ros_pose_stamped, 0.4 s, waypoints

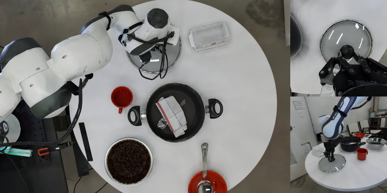R 667 231 52, 0 0 -100, -30 95 0, 46. Camera 547 -76 1386, 2 7 -100, 98 -22 1
pose: {position: {x: 0.6665, y: 0.2305, z: 0.0519}, orientation: {x: 0.150, y: -0.989, z: -0.001, w: 0.001}}
gripper: {position: 0.0456}

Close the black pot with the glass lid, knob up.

pose: {position: {x: 0.6665, y: 0.2243, z: 0.1811}, orientation: {x: 0.151, y: -0.989, z: -0.001, w: 0.000}}
gripper: {position: 0.0051}
